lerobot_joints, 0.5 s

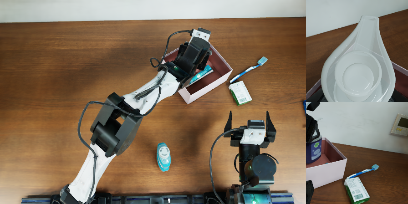R joints -2 1 1 -4 6 -13, 244 -276 192, 99 -14 -5, -12 -96 24, 98. L joints -42 136 110 -6 -17 -9, 524 -153 139, 80 -33 -51, -37 -93 1, 42. Camera -1 7 920, 37 0 -93, -1 -100 -1
{"right_j1.pos": -2.1, "right_j2.pos": 0.6, "right_j3.pos": 1.1, "right_j4.pos": -4.0, "right_j5.pos": 6.5, "right_j6.pos": -13.1, "right_grip.pos": 100, "left_j1.pos": -42.4, "left_j2.pos": 136.1, "left_j3.pos": 109.9, "left_j4.pos": -5.5, "left_j5.pos": -16.8, "left_j6.pos": -9.2, "left_grip.pos": 43}

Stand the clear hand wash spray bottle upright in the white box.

{"right_j1.pos": -2.1, "right_j2.pos": 0.6, "right_j3.pos": 1.1, "right_j4.pos": -4.0, "right_j5.pos": 6.5, "right_j6.pos": -13.1, "right_grip.pos": 100, "left_j1.pos": -41.7, "left_j2.pos": 136.9, "left_j3.pos": 108.9, "left_j4.pos": -3.5, "left_j5.pos": -15.3, "left_j6.pos": -8.1, "left_grip.pos": 31}
